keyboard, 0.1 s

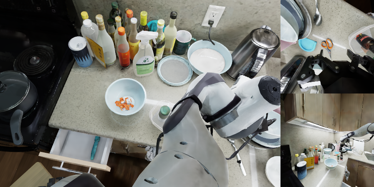R 308 680 266, 3 97 22, -98 8 -21, 83. Camera 805, 1 89 45, 100 -1 0

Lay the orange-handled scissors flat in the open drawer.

> d4 f6
